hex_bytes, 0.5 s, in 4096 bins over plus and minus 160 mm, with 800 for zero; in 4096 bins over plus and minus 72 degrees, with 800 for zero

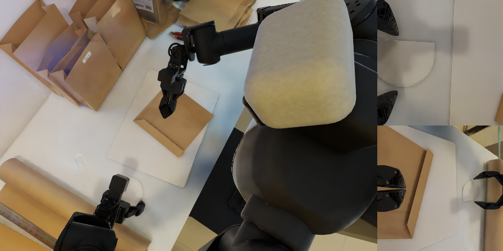R -92 874 296, -27 71 -65, -92 0 38, 0. L -225 945 -7, 11 95 30, 94 0 -34, 92. Camera 949, 0 96 28, 100 0 0

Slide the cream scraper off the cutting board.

800800800800800800FFF7ED7FB84E80080080000F
